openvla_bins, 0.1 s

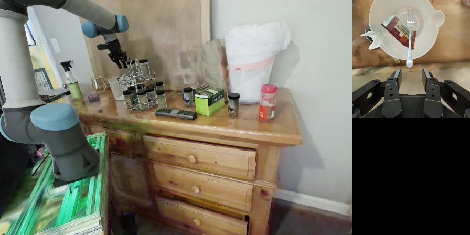R -341 -324 1119, 21 78 59, -87 -13 48, 36. Camera 355, -12 -89 -44

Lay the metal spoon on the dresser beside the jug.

129 131 130 128 128 128 107
